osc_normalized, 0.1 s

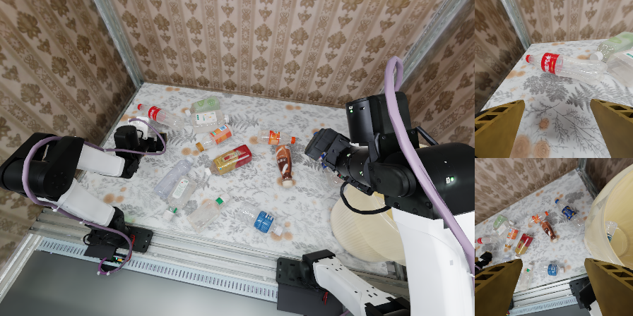R 196 -263 353, 61 0 -79, -31 -92 -24, 90. L 377 348 73, 88 19 -43, 17 -98 -10, 94. Camera -92 -100 751, 53 10 -84, 19 -98 0

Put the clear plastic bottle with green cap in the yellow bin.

[-0.009, 0.075, -0.051, 0.011, 0.027, 0.009, -0.92, 0.000, 0.000, 0.000, 0.000, 0.000, 0.000, -1.00]
